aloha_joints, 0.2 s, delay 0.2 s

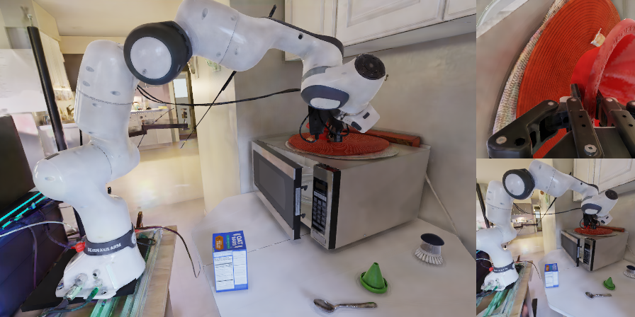R joints -29 27 32 -91 45 121 -6, 722 141 386, 21 78 -59, 16 56 81, 16. Camera 279 -616 551, 14 95 -28, 99 -16 -5
[-0.507, 0.463, 0.563, -1.591, 0.789, 2.106, -0.102, 0.18]

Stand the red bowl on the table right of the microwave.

[-0.509, 0.454, 0.561, -1.601, 0.792, 2.102, -0.106, 0.17]
